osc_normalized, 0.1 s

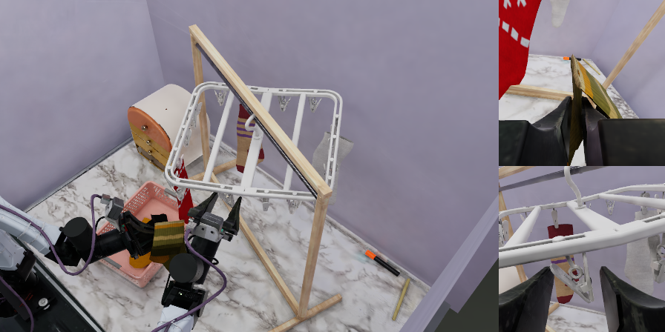R 393 -140 450, 84 27 48, 35 -93 -8, 48. L 289 -17 287, 88 -45 18, -48 -76 44, 11. Camera -86 -638 1371, 48 43 -76, 67 -74 0

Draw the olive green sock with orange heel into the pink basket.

[-0.003, 0.009, -0.008, -0.006, -0.002, 0.009, -0.12, -0.009, 0.058, 0.012, -0.005, 0.023, -0.005, 1.00]
